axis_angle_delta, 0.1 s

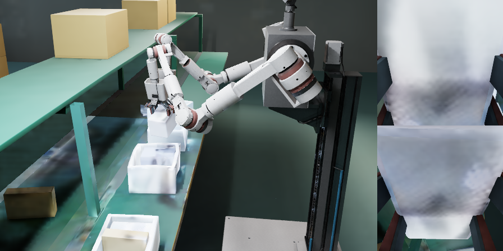R 558 -55 295, 2 7 -100, -98 20 -1, 78. L 567 -20 276, -6 -29 -95, 98 -21 0, 67. Base. Camera 206 1670 872, 13 -93 -34, -99 -14 0

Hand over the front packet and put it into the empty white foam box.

right position: 0.0 0.0 -0.2
left position: 0.0 0.0 0.0; rotation: -0.05 0.90 0.43 0.1; gripper: 2.6
